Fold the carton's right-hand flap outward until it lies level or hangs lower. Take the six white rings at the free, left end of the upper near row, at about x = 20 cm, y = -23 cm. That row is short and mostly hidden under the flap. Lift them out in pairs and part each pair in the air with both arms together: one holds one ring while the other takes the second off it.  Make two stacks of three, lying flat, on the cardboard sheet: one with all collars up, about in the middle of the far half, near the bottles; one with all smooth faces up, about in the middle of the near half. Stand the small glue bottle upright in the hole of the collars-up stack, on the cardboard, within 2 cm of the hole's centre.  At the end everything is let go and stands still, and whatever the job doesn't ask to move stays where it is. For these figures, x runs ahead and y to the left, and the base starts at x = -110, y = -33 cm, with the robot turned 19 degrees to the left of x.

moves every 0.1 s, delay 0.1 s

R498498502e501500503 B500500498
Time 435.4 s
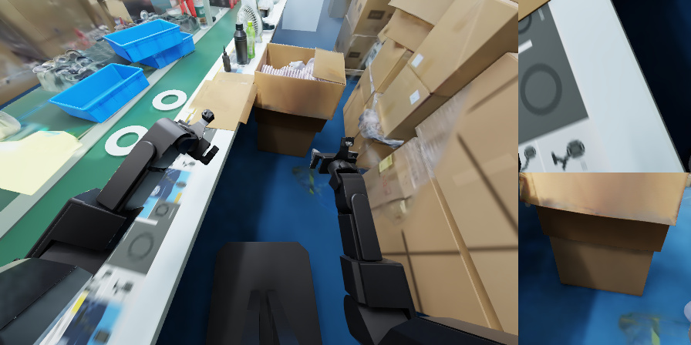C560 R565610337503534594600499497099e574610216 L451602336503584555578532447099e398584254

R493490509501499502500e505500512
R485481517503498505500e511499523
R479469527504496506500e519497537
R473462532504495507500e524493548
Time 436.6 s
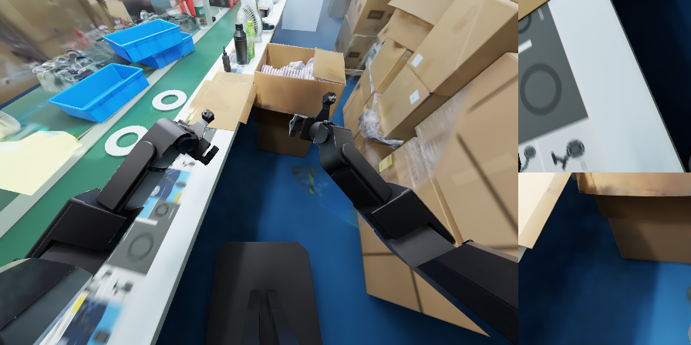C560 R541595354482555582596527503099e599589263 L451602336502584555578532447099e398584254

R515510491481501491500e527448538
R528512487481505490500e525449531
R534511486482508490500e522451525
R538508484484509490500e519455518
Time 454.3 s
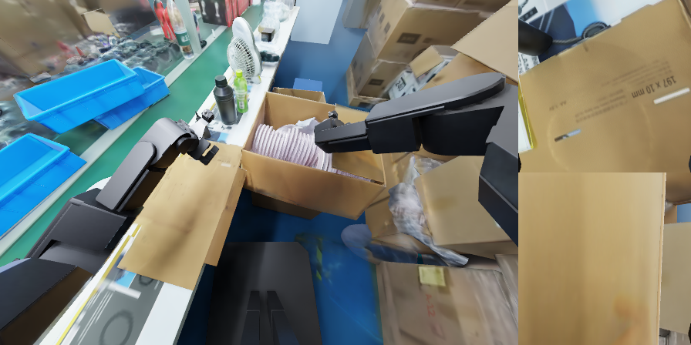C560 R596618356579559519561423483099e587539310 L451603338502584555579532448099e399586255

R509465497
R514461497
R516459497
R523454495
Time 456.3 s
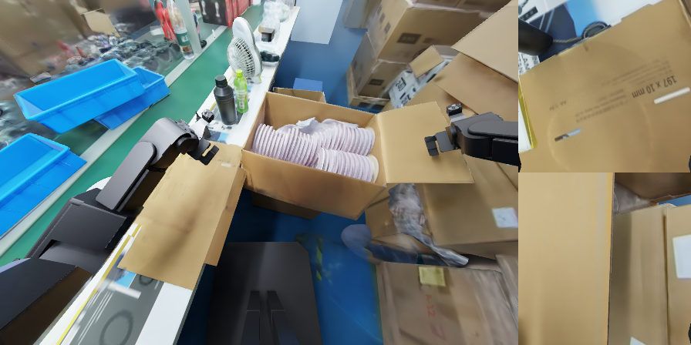C560 R673601334571566525570431482099e640521265 L451603338502584555579532448099e399586255

R519555491502503507500
R504555500502500510500
R499553500502501512500
R500542500503502510500
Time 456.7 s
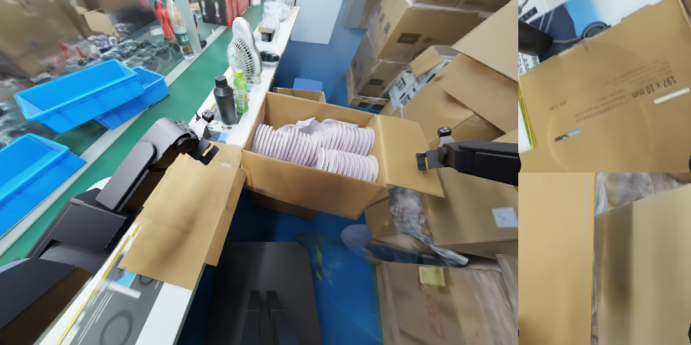C560 R678623331561575526579443478099e638531268 L451603338502584555579532448099e399586255

R501534499502502508500
R500524499501501506500
R500516499500501503500
R499510499
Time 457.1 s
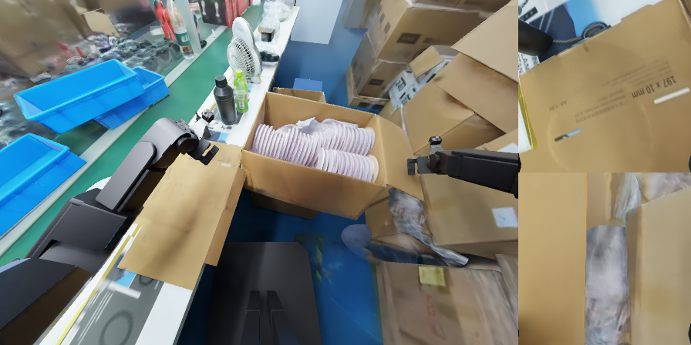C560 R677634332553580528585453475099e635537270 L451603338502584555579532448099e399586255

R498507499
R497506499
R496506500
R496506500
R497506500
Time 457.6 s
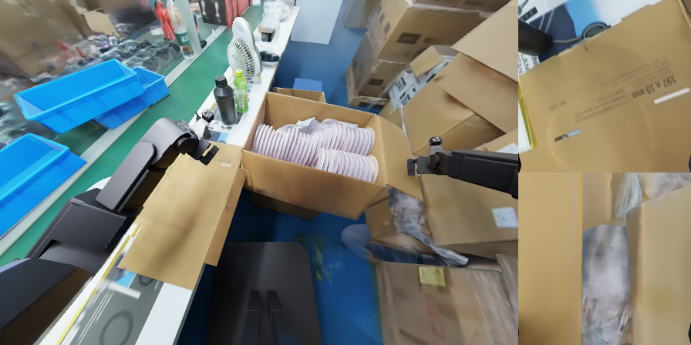C560 R678634332553580528585453475099e635538271 L451603338502584555579532448099e399586255

R497504499
R499502499
hold
hold
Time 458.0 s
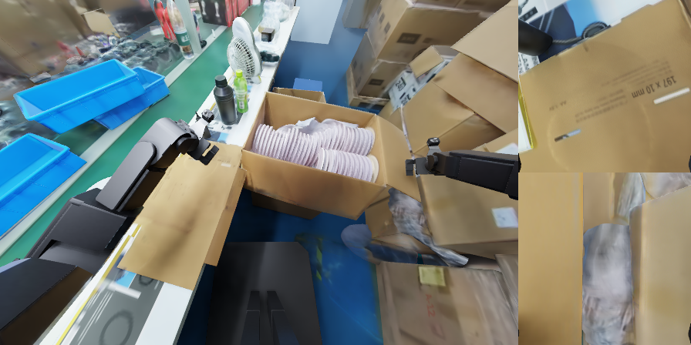C560 R677635332552581528585453475099e635538271 L451603338502584555579532448099e399586255

R499495500
R499487500
R499468501
R503449503
R505438504503499499500
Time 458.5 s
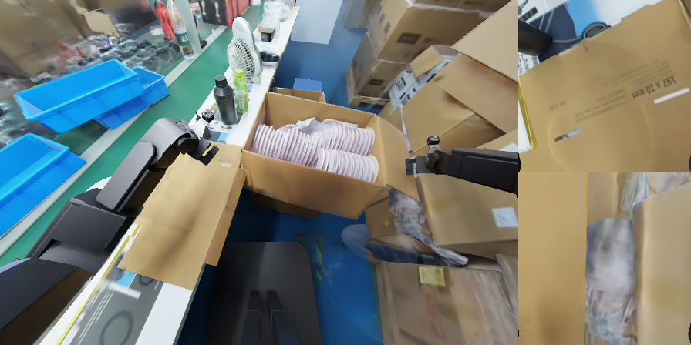C560 R675630331551582526586454476099e637535268 L451603338502584555579532448099e399586255

R501441502
R492453503502499501494
R487462505503499502494
R470473503503498506484
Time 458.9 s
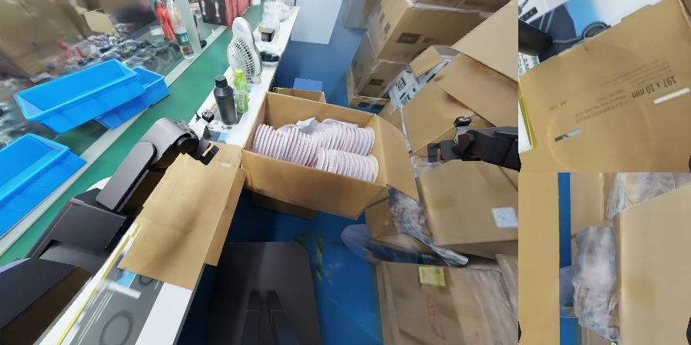C560 R674611332551582526586455474095e642523260 L451603338502584555579532448099e399586255

R456476502505499510487
R439481502506498514480
R429483503507498515487
R425488504506497514483
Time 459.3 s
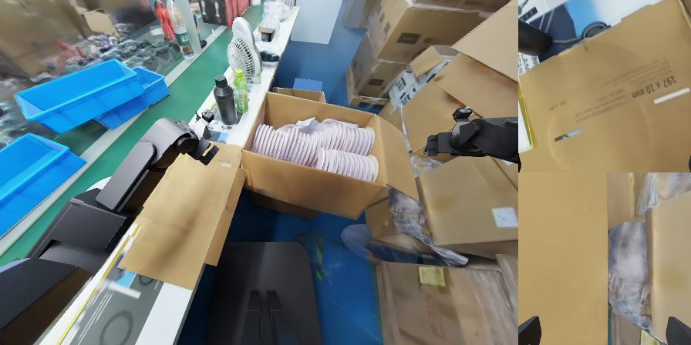C560 R656604332539587530591469471069e644520255 L451603338502584555579532448099e399586255

R424491505505496512490
R425497504504496511488
R419502506504495511494
R418507504503495510489
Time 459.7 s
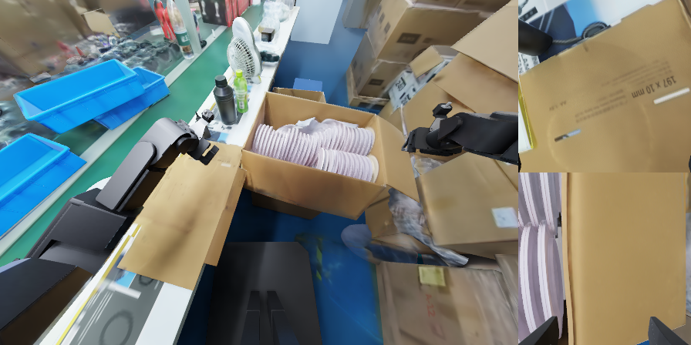C560 R630602333525590536594487469050e643521257 L451603338502584555579532448099e399586255

R421510502502495509493
R423512503501495507489e484529531
R424513505501496506493e479534535
R425518509502496504490
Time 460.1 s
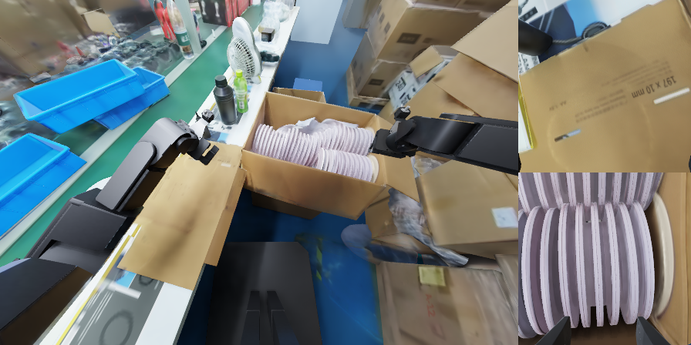C560 R601607334515591539595497470036e637529269 L451603338502584555579532448099e399586255

R428519512501497503494
R439526511500498502493
R453532511
R477534507
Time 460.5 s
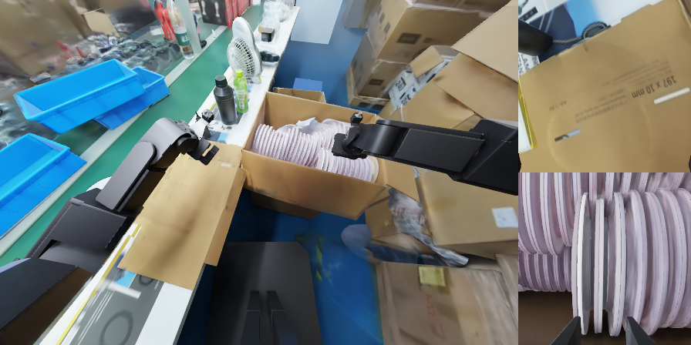C560 R573615338510591541597501475025e625544283 L451603338502584555579532448099e399586255

R490533505
R500523504
R504515503
R502504505
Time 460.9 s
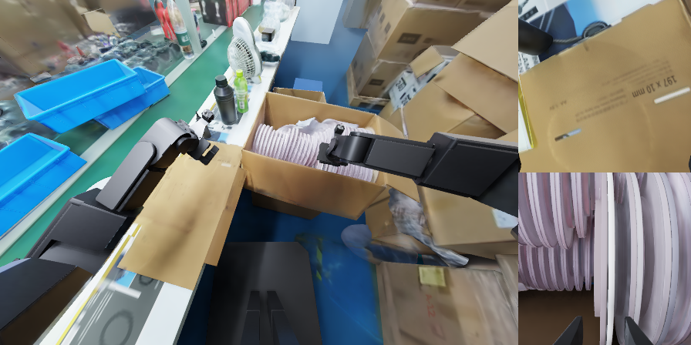C560 R568627339510592539596501473024e618553287 L451603338502584555579532448099e399586255

R501501504
R501499503
R501499503
R501499503
R501499503
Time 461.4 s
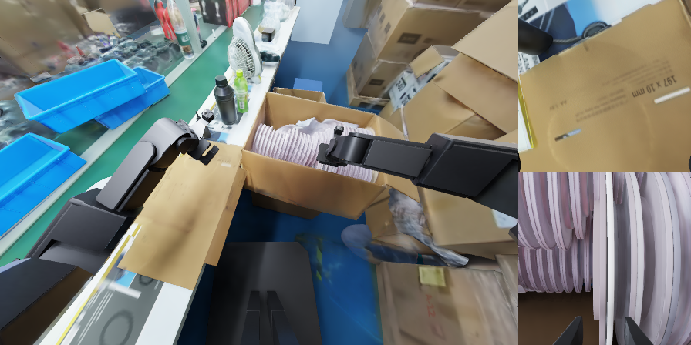C560 R569627339510591539596501473024e618553287 L451603338502584555579532448099e399586255

R501500502
hold
hold
hold
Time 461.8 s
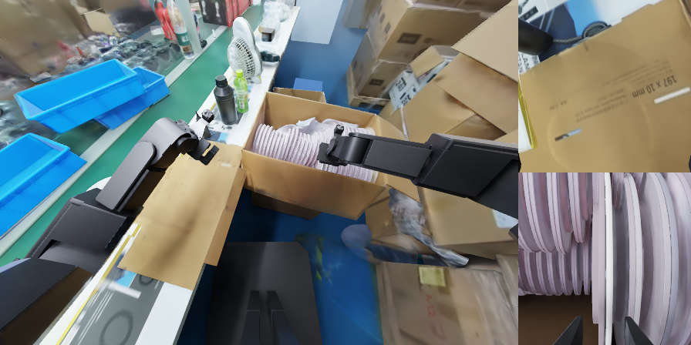C560 R569627340511591540596500473024e618553287 L451603338502584555579532448099e399586255

hold
R500501503
R500502506
R501502506
R502501507
R502502507
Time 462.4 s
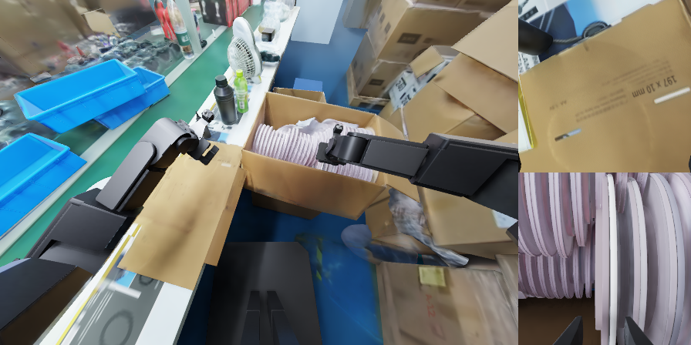C560 R569628341510591540596501473024e617554287 L451603338502584555579532448099e399586255

R502503507
R501504506
R502504506
R502504505
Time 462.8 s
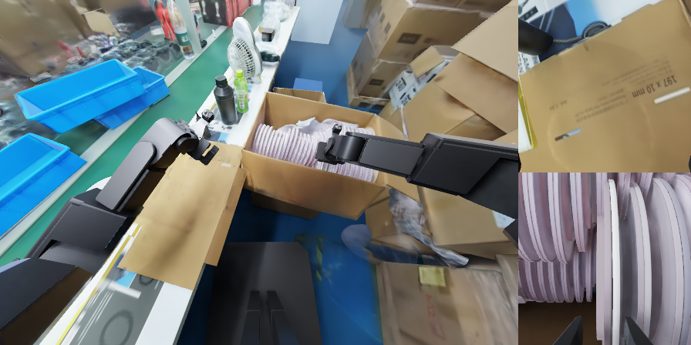C560 R569630343510591540596501473024e616554288 L451603338502584555579532448099e399586255

R502505504
R502507503
R501506502
R501508499
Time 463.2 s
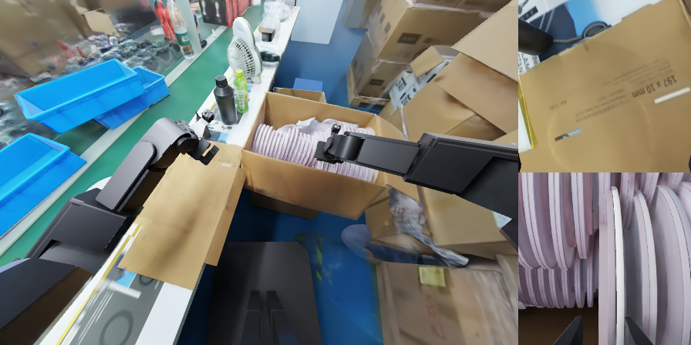C560 R569631345510591541596501473024e615555288 L451603338502584555579532448099e399586255

R500510498
R499510497
R500509498
R499509499
